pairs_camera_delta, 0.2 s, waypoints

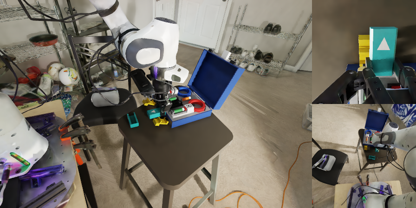R 20 27 658, -3 77 63, -38 -59 71, 36. Camera 441, 3 -77 -64

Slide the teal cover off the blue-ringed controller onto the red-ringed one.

position x=+12 y=+5 z=-12 rotation rx=+0.7 ry=+1.2 rz=-1.5 grip=-36
